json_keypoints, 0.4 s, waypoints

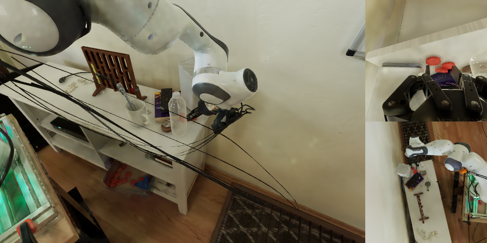R 620 -178 29, 0 65 -76, -100 3 2, 49. Camera 182 -577 570, 50 52 -70, 69 -72 -4
{"arm": {"points": [619.7, -255.4, 120.8, 654.7, -179.2, 28.3, 585.7, -176.8, 30.0]}}

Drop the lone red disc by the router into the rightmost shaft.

{"arm": {"points": [631.4, -258.1, 120.8, 670.2, -181.1, 30.5, 601.4, -177.4, 30.5]}}
